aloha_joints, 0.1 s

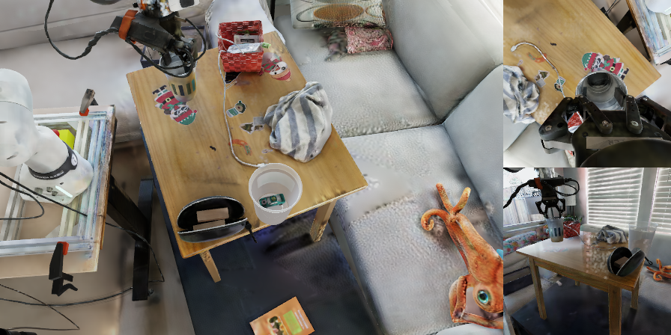R joints 13 -26 7 -136 -2 112 -36, 401 130 146, 5 -7 -100, -83 55 -8, 60. Camera 539 -530 838, 3 45 -89, 100 -8 0
[0.219, -0.447, 0.125, -2.373, -0.041, 1.958, -0.633, 0.68]

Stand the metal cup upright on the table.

[0.220, -0.437, 0.127, -2.421, -0.043, 2.018, -0.628, 0.68]
